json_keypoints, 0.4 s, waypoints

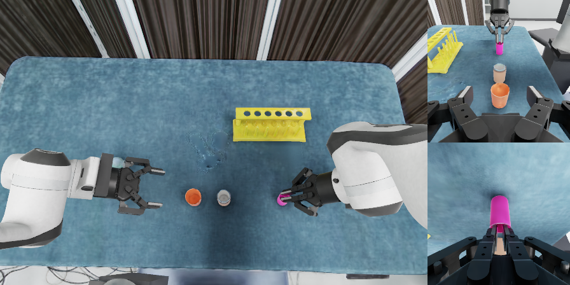R 325 -180 69, -6 64 -77, -100 -9 1, 9. L 296 165 137, 8 -89 -45, -100 -9 1, 75. Camera 137 -2 859, 38 5 -92, 10 -99 -1
{"right": {"points": [332.5, -256.4, 161.1, 339.5, -178.4, 69.1, 310.6, -180.9, 69.3]}, "left": {"points": [286.7, 271.9, 191.0, 248.5, 160.7, 137.8, 343.2, 169.2, 136.9]}}

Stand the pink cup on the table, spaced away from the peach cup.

{"right": {"points": [332.5, -257.6, 163.5, 340.0, -179.3, 71.7, 310.9, -181.8, 71.9]}, "left": {"points": [286.7, 271.9, 191.0, 248.6, 160.7, 137.8, 343.0, 169.2, 136.8]}}
